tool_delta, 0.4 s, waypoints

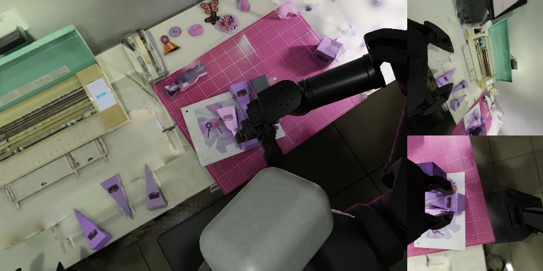R 152 1103 233, 1 100 0, -94 1 -34, 50. L -399 901 -127, -12 61 78, 99 1 15, 92. Camera 1140, 0 98 21, 100 0 0

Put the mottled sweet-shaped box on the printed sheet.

R501499492500500500513
